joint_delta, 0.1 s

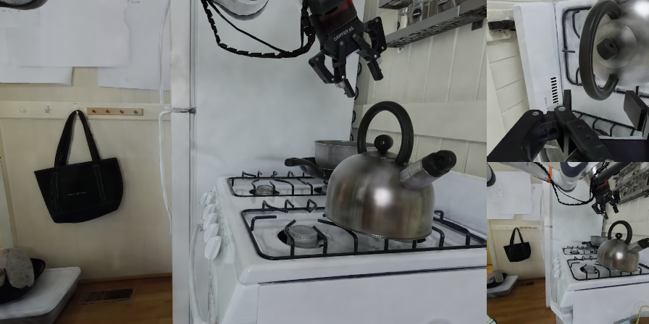R joints -44 16 -11 -85 5 134 -88, 470 -623 315, 35 -44 -82, -42 71 -56, 56. Camera -108 -661 251, 88 44 -17, 45 -89 4

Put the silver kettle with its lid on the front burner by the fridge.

R481485501464502557419499
